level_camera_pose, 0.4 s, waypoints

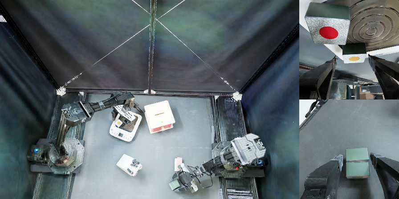R 161 1221 75, -75 55 -37, -45 0 89, 47. L -163 1196 419, -34 87 -37, 75 2 -66, 53. Camera 1254, 2 90 44, 100 -2 0
R540805269425555463455500589047 L459799355466587463575502434053

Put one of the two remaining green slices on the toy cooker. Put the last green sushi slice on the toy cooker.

R545805271426555462455500589048 L469786347469594486564510424054
